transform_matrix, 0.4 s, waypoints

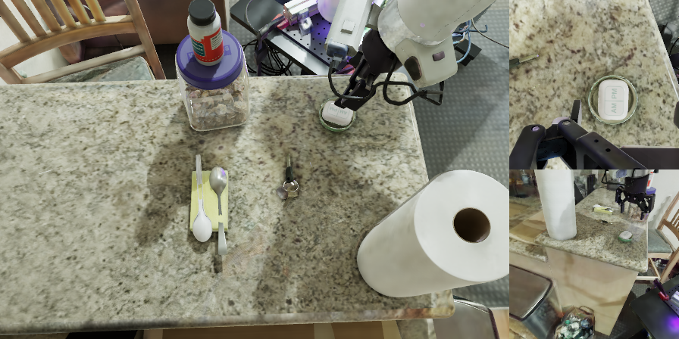R 382 232 114, 11 -28 -95, -93 -38 0, 86. Camera 792 382 733, -26 -25 -93, -67 74 0
matrix: 0.359 -0.926 0.113 0.382 -0.884 -0.376 -0.276 0.232 0.298 0.000 -0.955 0.114; gripper: 0.086

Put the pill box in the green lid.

matrix: 0.360 -0.926 0.111 0.384 -0.885 -0.377 -0.275 0.234 0.297 0.000 -0.955 0.116
